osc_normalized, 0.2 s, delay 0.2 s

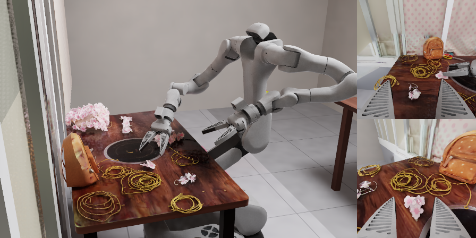R 571 71 73, 56 63 -54, 75 -66 0, 94. L 358 265 190, 92 1 -39, 1 -100 0, 119. Camera 993 1630 821, -32 -88 -34, -94 34 0

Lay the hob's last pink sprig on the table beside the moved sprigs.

[0.044, 0.041, -0.121, 0.000, 0.000, 0.000, -0.58, 0.000, 0.000, 0.000, 0.000, 0.000, 0.000, -0.98]
